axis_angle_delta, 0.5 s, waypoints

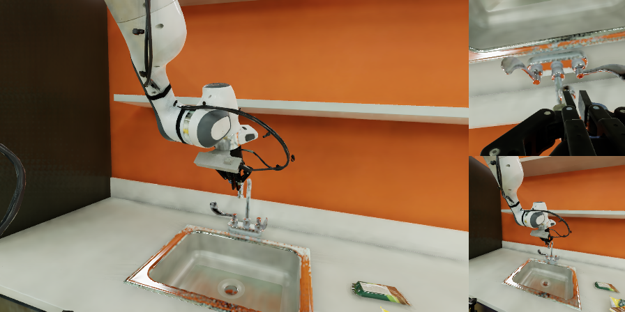R 627 -163 222, 46 -8 -88, 16 99 0, 12. Camera -94 -351 441, 95 27 -16, 28 -96 6

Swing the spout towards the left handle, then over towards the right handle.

position: 4.9 -0.8 -3.0; rotation: -0.07 -0.56 0.83 0.3; gripper: 3.4
